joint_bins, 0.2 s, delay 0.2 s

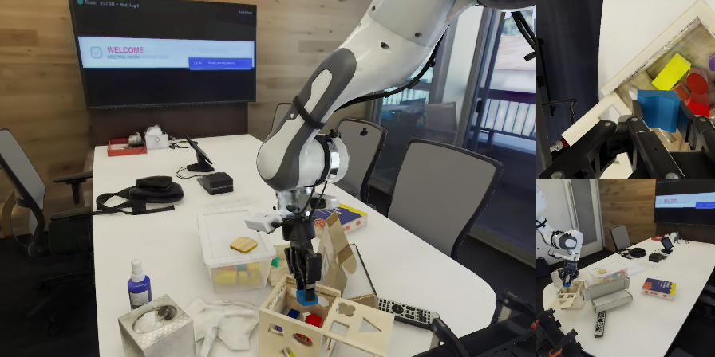R joints 39 30 -11 -122 23 129 104, 391 265 176, -41 4 -91, 91 -6 -41, 35. Camera -110 582 643, 86 -38 -34, -40 -91 2

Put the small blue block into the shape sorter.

128 133 130 127 131 135 126 2
